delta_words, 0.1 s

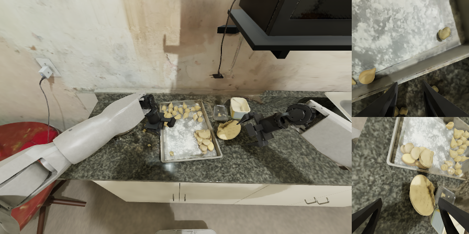R 288 518 333, -49 85 20, -27 -36 89, 89. L -89 617 413, 21 98 -7, -31 0 -95, 38. Base. Head 0 50. Camera 691, -1 77 64, 100 1 0

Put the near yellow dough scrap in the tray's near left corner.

R right 0 tipaway 0 L left 31 down 7 away 39 tipnear 2 tipright 4 open 2 B500500500 E500501
